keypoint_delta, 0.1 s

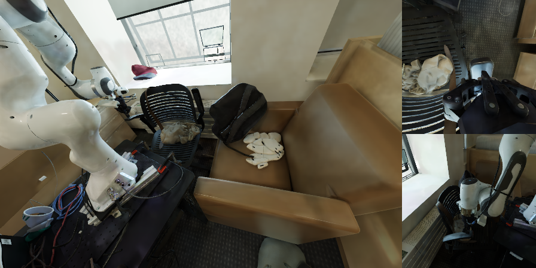R -650 492 761, -10 99 1, -97 -10 22, 0. Camera 543, -13 71 69, 98 18 0

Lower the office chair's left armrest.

R500537476496500499487497500
